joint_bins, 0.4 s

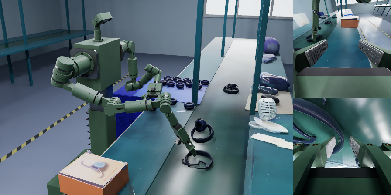R joints 156 -101 82 33 19 -73 -28, 693 -240 20, 37 36 -86, -66 75 3, 41. L joints -92 -88 130 -126 -43 69 38, 361 -3 162, 13 -92 -38, -99 -11 -7, 83. Camera 946 -1676 866, -32 88 -34, 94 34 0

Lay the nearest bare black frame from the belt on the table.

128 128 128 128 128 128 128 0 128 128 128 128 128 128 128 255
